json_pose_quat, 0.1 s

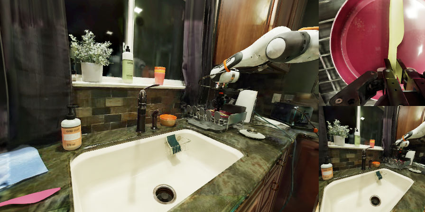R 676 -309 110, 0 -1 -100, 19 98 -1, 15. Camera 100 608 309, 82 -54 -19, -53 -84 7
{"arm": {"position": [0.676, -0.309, 0.110], "rotation": [0.001, 0.094, 0.996, -0.004], "gripper": 0.015}}

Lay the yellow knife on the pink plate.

{"arm": {"position": [0.676, -0.309, 0.109], "gripper": 0.004}}
